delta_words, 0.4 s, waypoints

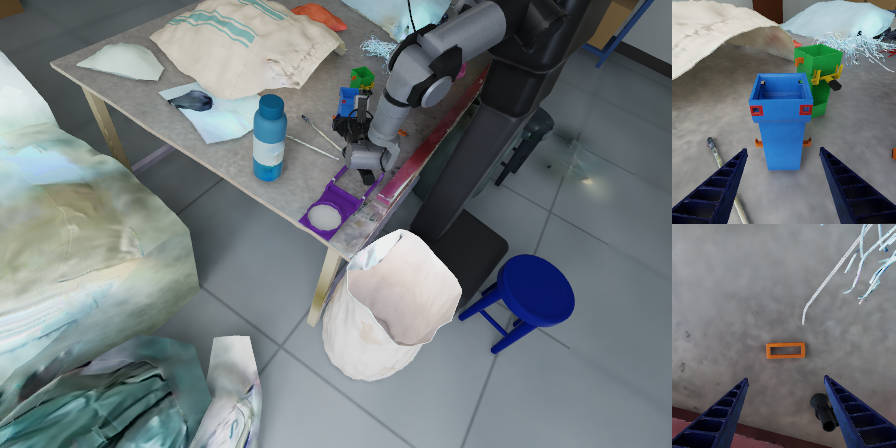R 486 796 1242, -21 97 7, 26 -2 96, 78. L 179 771 972, -11 26 96, 99 0 11, 74. Camera 868, 14 81 57, 99 -17 0

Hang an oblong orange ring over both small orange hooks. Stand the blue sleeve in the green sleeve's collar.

R left 12 down 57 away 5 open 1 L left 6 down 16 away 57 tipaway 0 open 1
